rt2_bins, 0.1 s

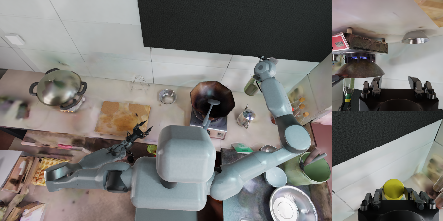R 670 -570 467, 55 -40 -73, -59 -81 0, 47. L 411 152 187, 76 -63 -17, 64 77 0, 62. Camera -96 8 1368, 47 2 -88, 5 -100 0

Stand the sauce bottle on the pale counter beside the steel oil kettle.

0 129 125 126 128 128 127 249 128 128 128 128 128 128 78
